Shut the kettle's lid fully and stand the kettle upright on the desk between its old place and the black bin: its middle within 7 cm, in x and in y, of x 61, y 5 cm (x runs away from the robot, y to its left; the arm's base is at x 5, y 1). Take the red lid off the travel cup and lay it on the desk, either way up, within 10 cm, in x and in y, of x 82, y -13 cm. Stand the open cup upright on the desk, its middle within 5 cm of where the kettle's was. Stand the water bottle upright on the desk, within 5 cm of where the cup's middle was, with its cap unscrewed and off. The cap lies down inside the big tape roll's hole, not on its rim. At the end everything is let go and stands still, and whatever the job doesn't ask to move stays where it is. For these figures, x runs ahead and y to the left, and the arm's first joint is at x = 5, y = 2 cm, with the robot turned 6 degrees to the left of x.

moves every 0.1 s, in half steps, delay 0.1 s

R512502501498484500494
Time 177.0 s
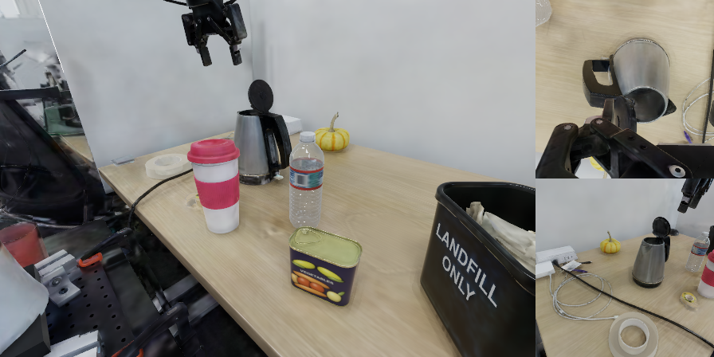C527 R476511405514598514419503559089e402410302

R522504501496468500494
R534504502494456502488
R540506505492448501493
R542508505492446503488
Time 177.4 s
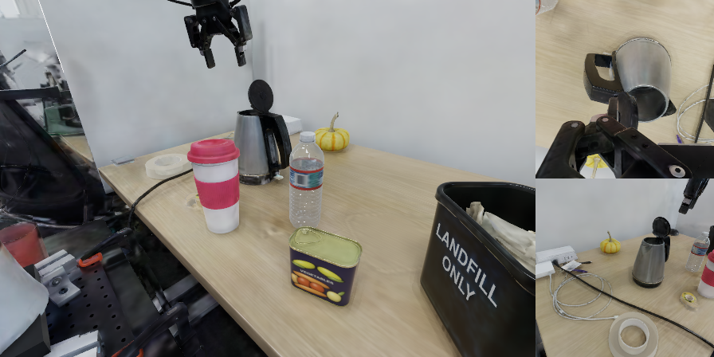C527 R479511405513598514412505547079e404410304

R538508507490444505494
R534506506490442505488
R534506508490442505493
R534504508490442505488
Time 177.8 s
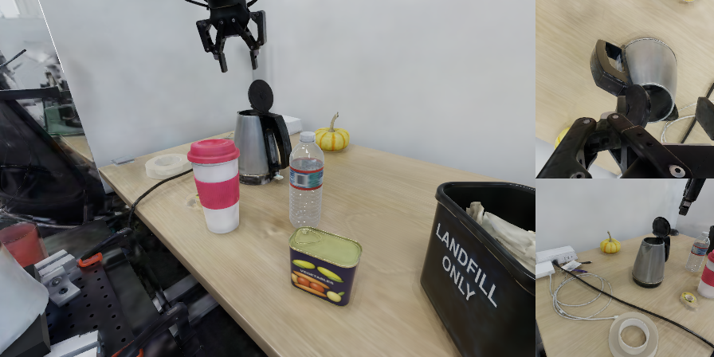C527 R486513405510599512403507521065e409411307

R534504508490442505494
R534504506490442505488
R534504506490442505493
R534504506491444507488
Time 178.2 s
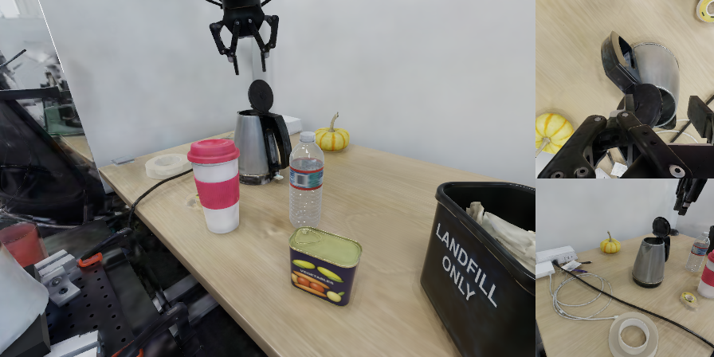C527 R492513405507599509401508493052e414411312

R534504508491444507494
R536504508492444505488
R536504508492442505493
R524504508494458506494
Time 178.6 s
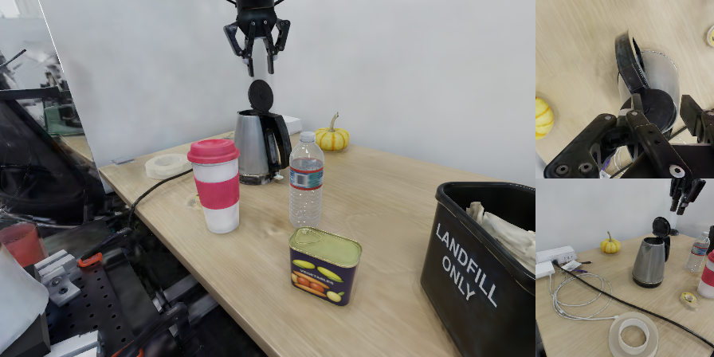C527 R497514405504600506406506466039e418412316

R524502506494462506494
R522502503494464506494
R520500501494466506495
R516498499496474504500
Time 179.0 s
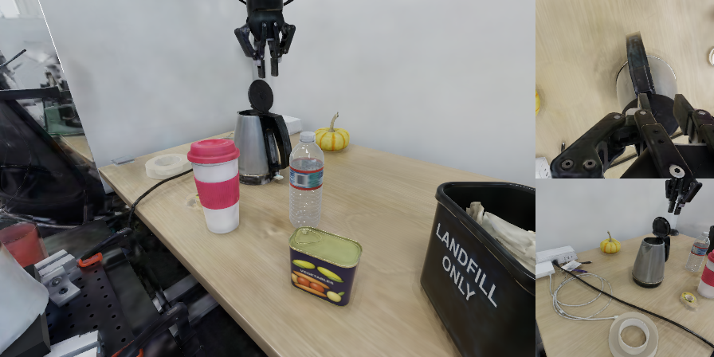C527 R501515406502600504415504448030e421413320

R516500499496476504494
R516500497496474504494
R518500495494472504495
R520500495494472504500
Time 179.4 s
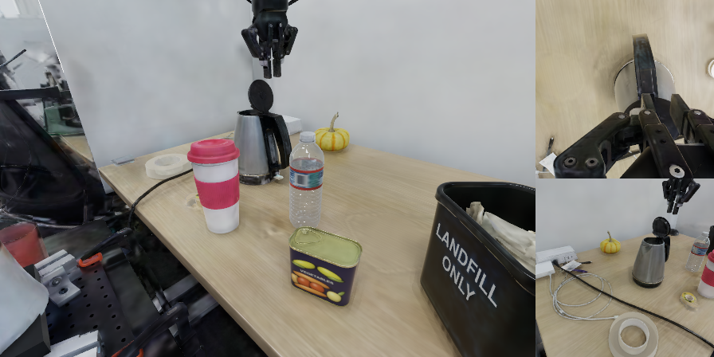C527 R503516407501600503421503438024e423414322

R516498495494480502500
R512498495496488502500
R509498493496492502500
R505496490496494502500
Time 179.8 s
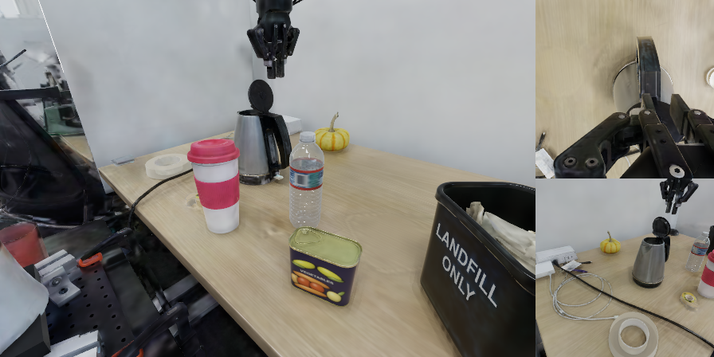C527 R505516408501600502427502432024e425415323

R505496488
R505496488
R505496490
R504498494
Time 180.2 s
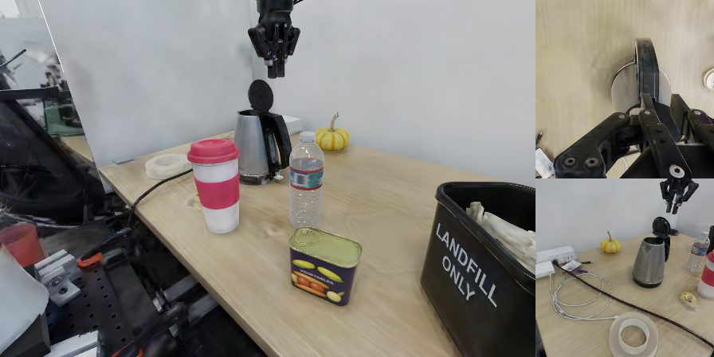C527 R505516407500600501428500431024e425415323

hold
hold
hold
hold
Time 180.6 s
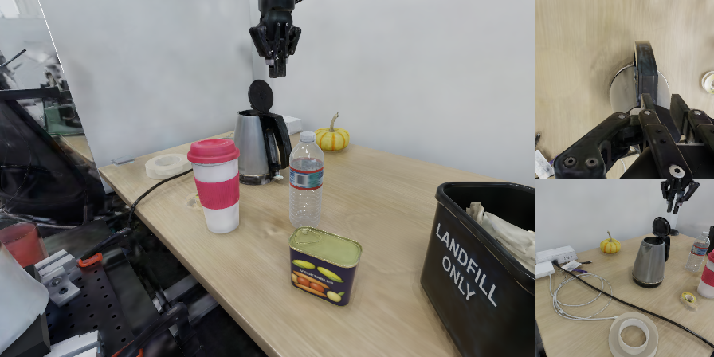C527 R506516406500600500428500430024e425415324

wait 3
R481510517500498500500
R462520533500494500500
R442532550500492500500
R432540564502494500500
R449532549
R451534549
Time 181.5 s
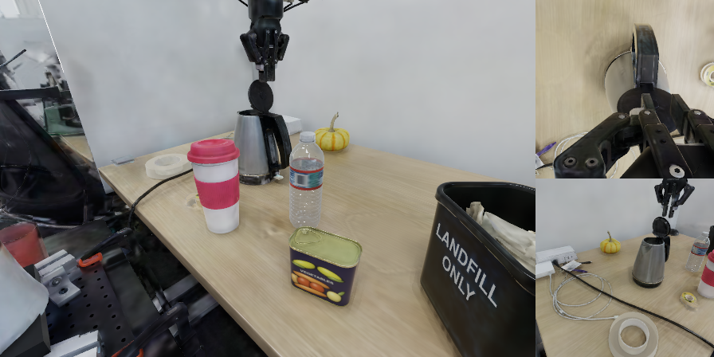C527 R499519412499600499432498426024e425416326

R451534547504504496500
R449540549504506496500
R446548550504506496500
R453554545502506496500
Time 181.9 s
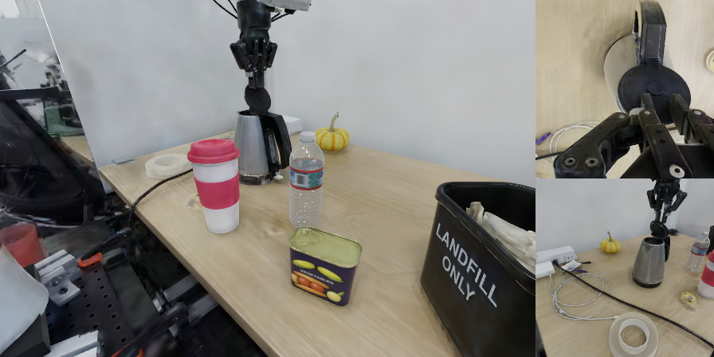C527 R492523419498600499433498426024e425417329

R462556535502506496500
R474544524502506496500
R481540519504506496500
R485534513504506496500
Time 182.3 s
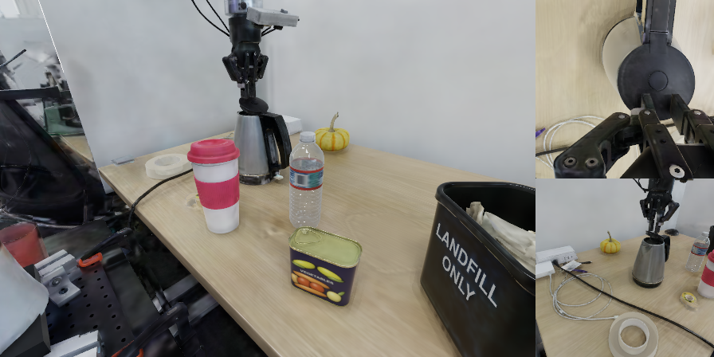C527 R487530424499600498433498426024e426418332

R487528511504506496500
R487528507504506496500
R490528505504506496500
R490526505504506496500
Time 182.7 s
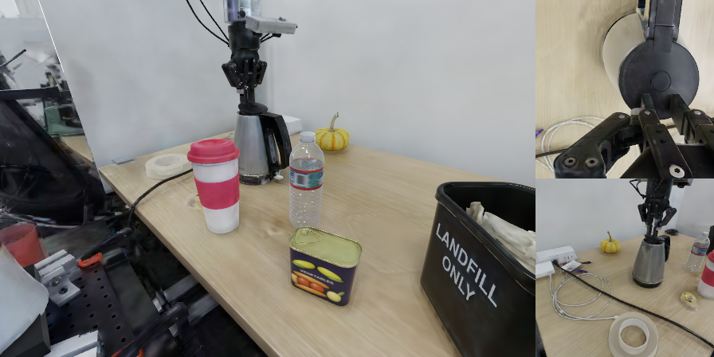C527 R486533425499600498433498425024e427419334

R492526503504506496500
R492526503504506496500
R492526503504506498500
R492522503502506498500
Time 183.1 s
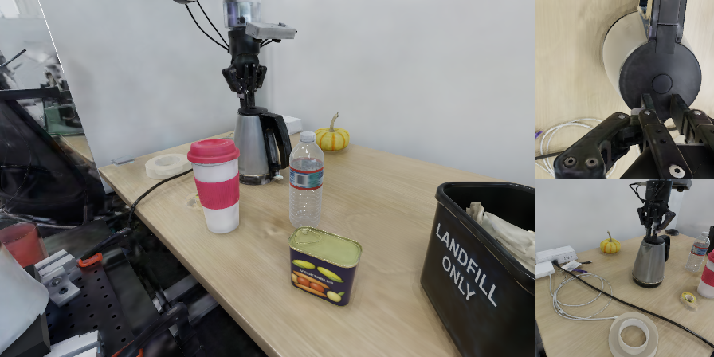C527 R486535425499600499433498425024e427420334

R492518501502506498500
R492514503502506498500
R492514503502506498500
R492514503502506498500
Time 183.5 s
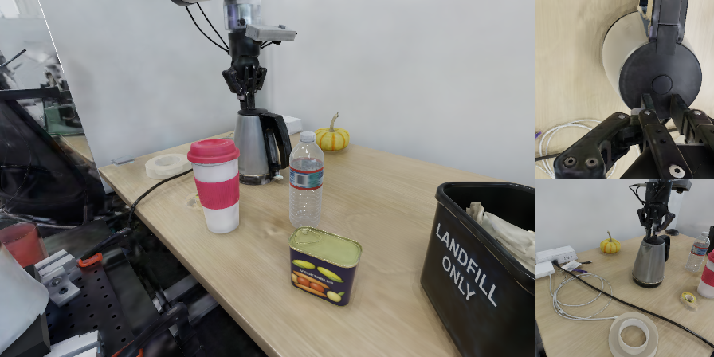C527 R486536425499600499433498425024e428420335

R492514503502506498500
R492514501502506498500
R492514499
R492514497
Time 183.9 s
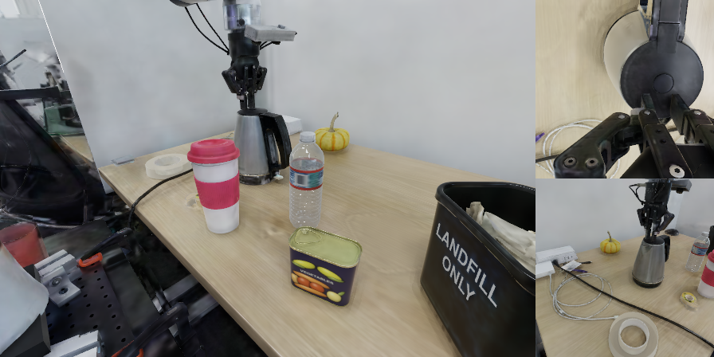C527 R486536425499600499432499427024e428420335

R492514497
R492514497
R503490490
R513466483
R535466460502502498521
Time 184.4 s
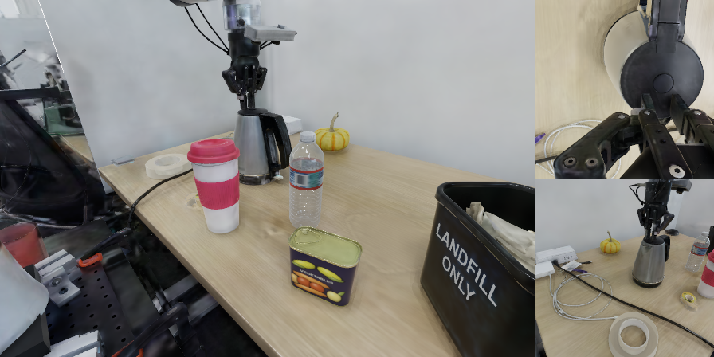C527 R486536426499600499431499427024e428420335

R554464440502506498521
R568466420502506500519
R551470431500504500509
R545484433500502500513
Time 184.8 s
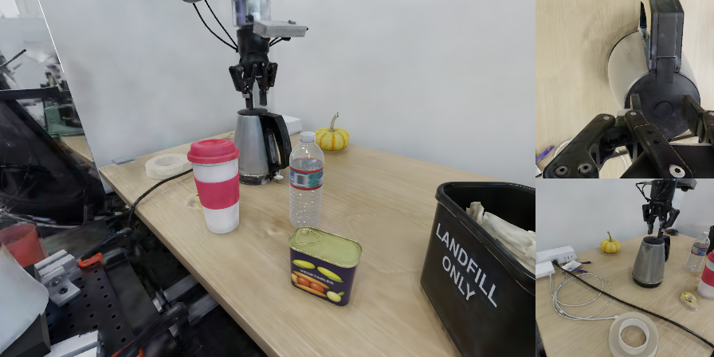C527 R494535420500600500428500431045e428419333

R538496436502502500513
R527498450502500500512
R516514467
R505522482
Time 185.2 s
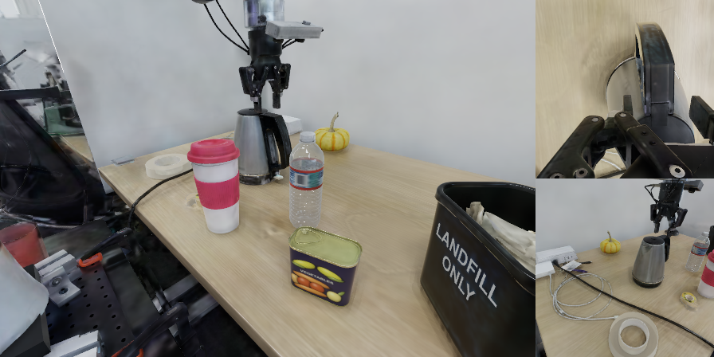C527 R500536412500600499426499433059e430419331

R498526494
R498528498
R500524502
R500520504
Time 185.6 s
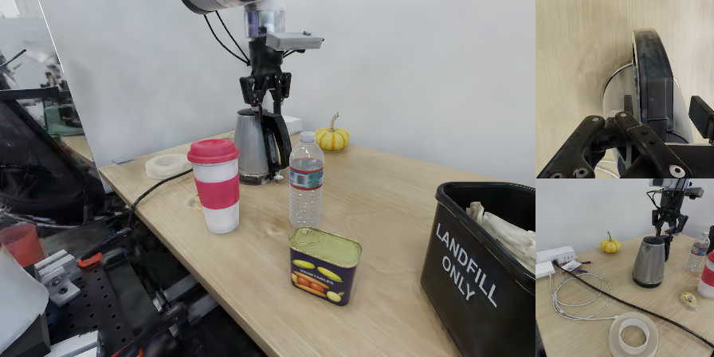C527 R500542410500600499425499433058e430419332

R500510506504494500500
R500506506504494500500
R500504506
R500504506
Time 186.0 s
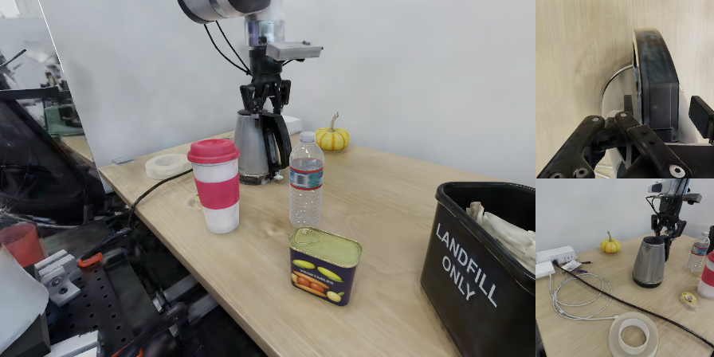C527 R499545411500600499426500433058e432420333

R500506506
R500506504
R500502504
R500496504
